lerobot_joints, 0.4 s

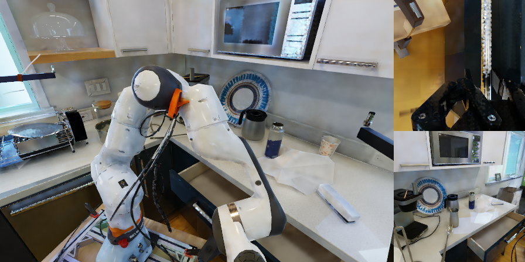R joints -29 25 -61 -143 71 118 -35, 95 -402 -74, 56 9 -82, 77 -40 49, 36. Camera -317 -402 626, 82 32 -47, 36 -93 0
{"j1.pos": -29.0, "j2.pos": 25.0, "j3.pos": -61.5, "j4.pos": -143.4, "j5.pos": 71.2, "j6.pos": 117.7, "j7.pos": -35.3, "grip.pos": 41}

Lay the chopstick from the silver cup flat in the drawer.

{"j1.pos": -28.6, "j2.pos": 23.1, "j3.pos": -63.4, "j4.pos": -142.8, "j5.pos": 69.0, "j6.pos": 116.8, "j7.pos": -34.0, "grip.pos": 41}
